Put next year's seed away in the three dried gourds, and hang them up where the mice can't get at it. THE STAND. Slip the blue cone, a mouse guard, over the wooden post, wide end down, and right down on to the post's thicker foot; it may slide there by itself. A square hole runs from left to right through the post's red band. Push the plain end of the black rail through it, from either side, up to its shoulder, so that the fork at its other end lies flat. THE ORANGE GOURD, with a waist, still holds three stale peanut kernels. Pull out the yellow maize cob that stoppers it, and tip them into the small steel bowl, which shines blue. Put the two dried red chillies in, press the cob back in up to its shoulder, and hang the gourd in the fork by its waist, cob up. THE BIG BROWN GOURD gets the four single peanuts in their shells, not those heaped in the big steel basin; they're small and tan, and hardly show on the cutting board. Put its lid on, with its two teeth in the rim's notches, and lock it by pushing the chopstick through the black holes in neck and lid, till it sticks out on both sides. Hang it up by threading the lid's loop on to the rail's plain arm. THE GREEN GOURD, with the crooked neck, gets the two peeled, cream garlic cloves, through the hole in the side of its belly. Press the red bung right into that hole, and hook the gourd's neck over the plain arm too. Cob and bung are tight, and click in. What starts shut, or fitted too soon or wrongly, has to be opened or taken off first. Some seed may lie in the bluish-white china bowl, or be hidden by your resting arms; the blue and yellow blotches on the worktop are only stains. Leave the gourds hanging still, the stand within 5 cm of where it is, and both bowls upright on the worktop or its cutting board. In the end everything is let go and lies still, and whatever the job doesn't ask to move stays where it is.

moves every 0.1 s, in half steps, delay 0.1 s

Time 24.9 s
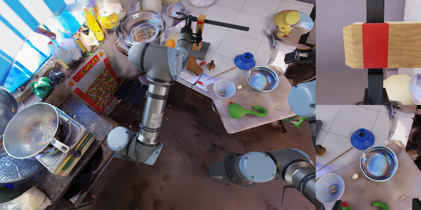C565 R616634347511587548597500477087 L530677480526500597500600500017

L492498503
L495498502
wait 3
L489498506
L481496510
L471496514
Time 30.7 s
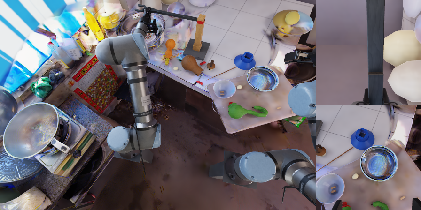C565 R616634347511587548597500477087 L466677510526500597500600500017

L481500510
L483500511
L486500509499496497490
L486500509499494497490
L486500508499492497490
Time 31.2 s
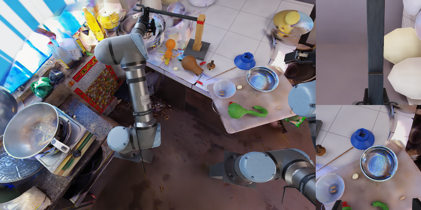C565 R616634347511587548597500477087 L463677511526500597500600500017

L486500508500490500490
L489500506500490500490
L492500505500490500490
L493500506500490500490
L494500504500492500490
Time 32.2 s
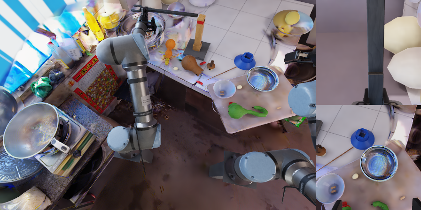C565 R616634347511587548597500477087 L460677513517500599501600500017

L493500506500492500490
L494498504500492500490
L494498504500478500490
L495498502500462500490
L496500500500462500490
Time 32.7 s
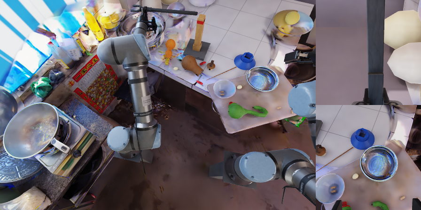C565 R616634347511587548597500477087 L458677513509500600501600500017

L497500501500466500490
L500500500500478500490
L500500500500488500490
L502500501500494500490
hold
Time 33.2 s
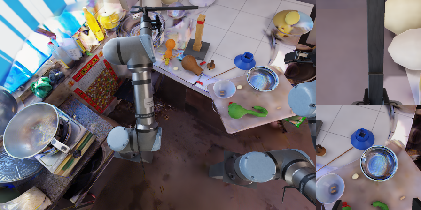C565 R616634347511587548597500477087 L458677513496500600501600500017

hold
hold
hold
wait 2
R499502508
R497508529498498499500
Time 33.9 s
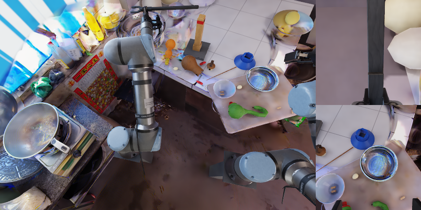C565 R616634347511587548597500477087 L458677514495500600501600500017

R496520561496494499500
R495534601494492500500
R494554642492488499500
R498580677490484498500
R502610705489482500500
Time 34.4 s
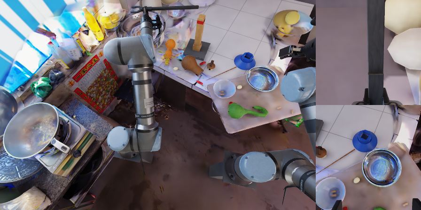C565 R615638358510588546598499480087 L458677514495500600501600500017

R509642725487480499500
R509618675491484501500
R516644680491482501500
R524670681491482501500
R520640643492486499500
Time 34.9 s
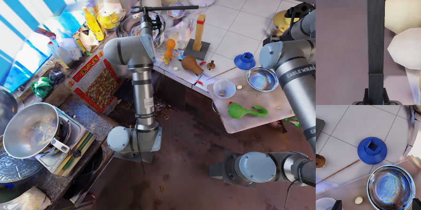C565 R616659390506591542600498491087 L458677514495500600501600500017

R528670650491484501500
R533696646491482501500
R540726646490480503500
R534684612493484502500
R536694600495486502500
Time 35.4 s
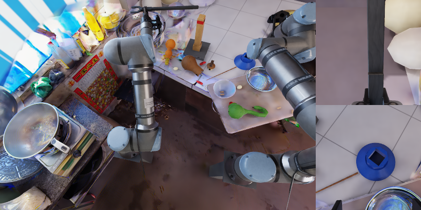C565 R621687412501593537600498500087 L458677514495500600501600500017

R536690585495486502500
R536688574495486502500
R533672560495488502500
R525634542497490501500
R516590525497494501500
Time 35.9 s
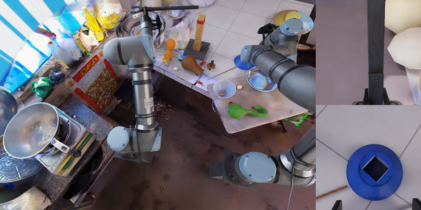C565 R625711423498594535600500506087 L458677514495500600501600500017

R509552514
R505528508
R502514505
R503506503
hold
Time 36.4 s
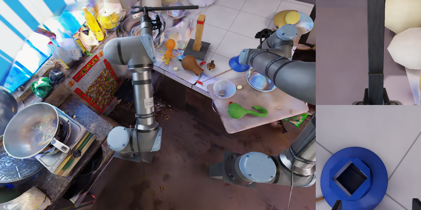C565 R627720425497594534600500508087 L458677514495500600501600500017

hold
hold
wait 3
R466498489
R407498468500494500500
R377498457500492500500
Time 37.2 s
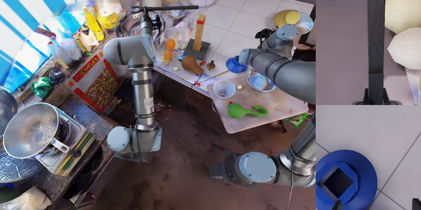C565 R625720425497594534600500508087 L458677514495500600501600500017

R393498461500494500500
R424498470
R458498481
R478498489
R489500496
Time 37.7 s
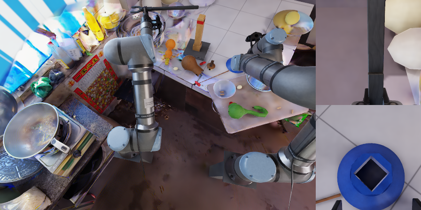C565 R613720421496594534599500511087 L458677514495500600501600500017

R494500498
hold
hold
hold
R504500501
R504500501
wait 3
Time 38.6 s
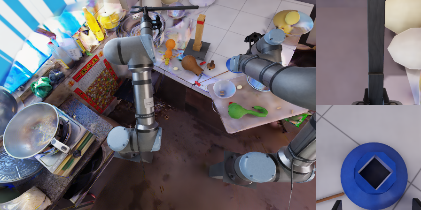C565 R612720420496594534599500511087 L458677514495500600501600500017

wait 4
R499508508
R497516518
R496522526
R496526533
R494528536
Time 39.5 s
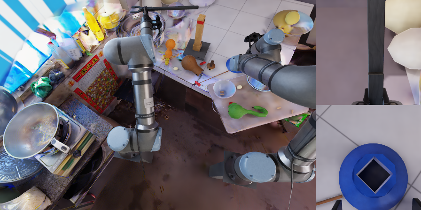C565 R612722422496594534599500511087 L458677514495500600501600500017

R494530538
R496530539
R496530539
R495532535
R495536530
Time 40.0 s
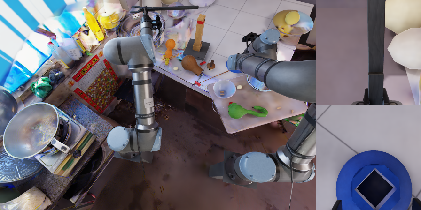C565 R611726427496594534599500511087 L458677514495500600501600500017

R497536525
R496532520
R499526514
R498518510
R498510506
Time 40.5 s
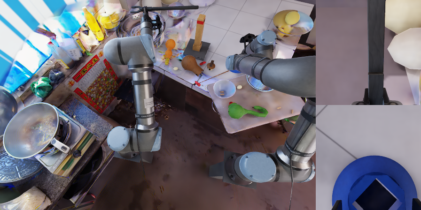C565 R611732431496594534599500511087 L458677514495500600501600500017

R499506504
R499502504
R499500502502498501460
R499498502502498501460
R499498502502498501460
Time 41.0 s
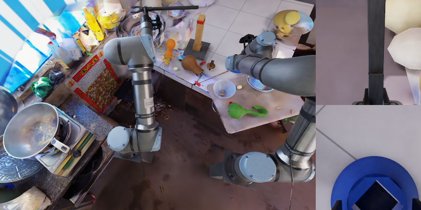C565 R611733431496594534599500511087 L458677514495500600501600500017

hold
R492454503500498500460
R485408505500498500460
R464366516500494500460
R445338526500490500460
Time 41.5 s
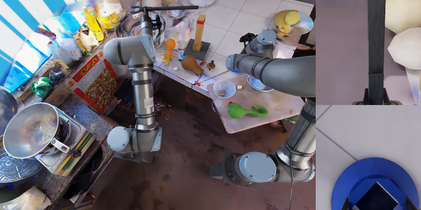C565 R610727432495594534599500513067 L458677514495500600501600500017

R451370522500492500490
R442364527500488500490
R437360529500488500490
R427344534500486500490
R440374526500488500490
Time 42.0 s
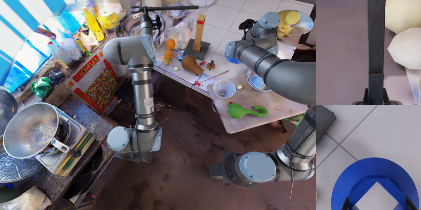C565 R601706436493594534598501518067 L458677514495500600501600500017

R438366527501488498490
R433360528501488498490
R427346534501486498490
R442374527500488500490
R438368527500488500490
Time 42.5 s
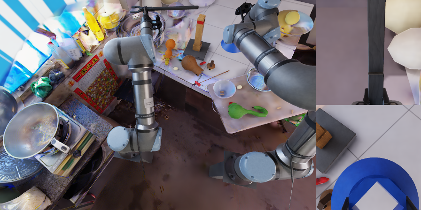C565 R592688440492594533597500524067 L458677514495500600501600500017

R435360529500488500490
R426346531502486501490
R441374524502488501490
R436368527502488501490
R441380524500488500490
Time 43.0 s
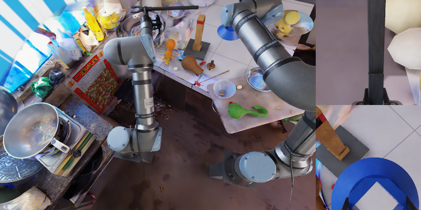C565 R583667445489594533595500530067 L458677514495500600501600500017

R443382525500490500490
R457412518500492500490
R470440510
R483466504
R490482503
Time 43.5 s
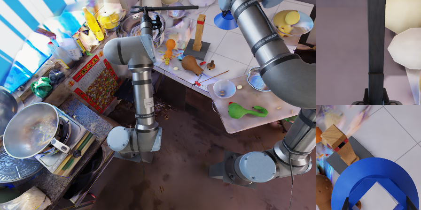C565 R576653448488594533594500535067 L458677514495500600501600500017

R496490500
R497496501
hold
hold
hold
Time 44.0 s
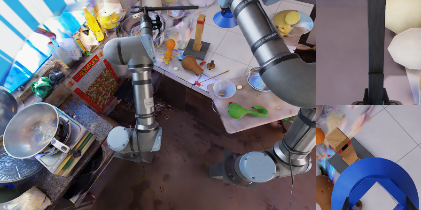C565 R575651449487594533593500536067 L458677514495500600501600500017

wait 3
R485504516
R443506553
R387512598
R333520631
R309530638
R326530617
